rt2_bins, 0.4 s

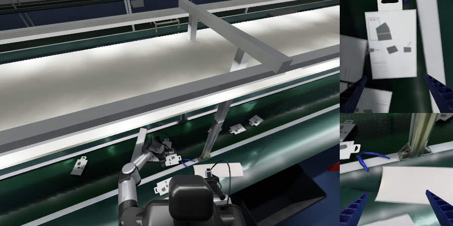R 336 -216 88, 80 12 -59, 14 -99 -2, 103. L 482 93 48, 5 -26 -97, -98 -18 0, 103. Camera -50 38 1284, 65 0 -76, -2 -100 -2

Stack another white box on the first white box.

0 128 128 128 128 128 128 0 129 129 103 130 128 129 0
